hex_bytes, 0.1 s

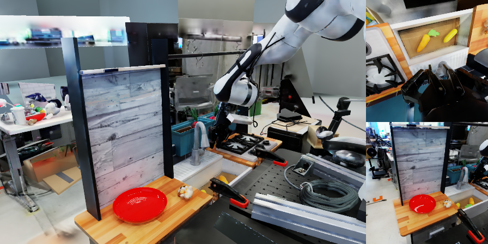R 148 443 1033, -28 96 -6, -76 -26 -59, 39. Camera 635, 0 30 95, 100 0 0

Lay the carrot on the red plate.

84B7DC85483780E866482
